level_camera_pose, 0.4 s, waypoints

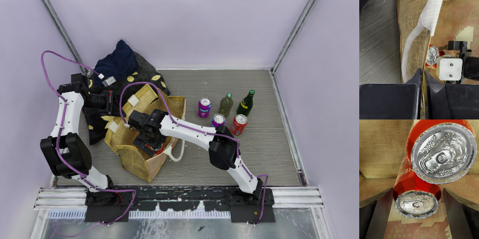R -104 873 373, -18 97 13, 55 -1 84, 78. L -245 761 481, 75 60 27, 66 -63 -41, 4. Camera 971, 0 86 51, 100 0 0
R474718343482597513555499584078 L439690370575560527566437459004

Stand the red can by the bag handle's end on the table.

R473718344480597513555500584078 L439690370575560527566437459000
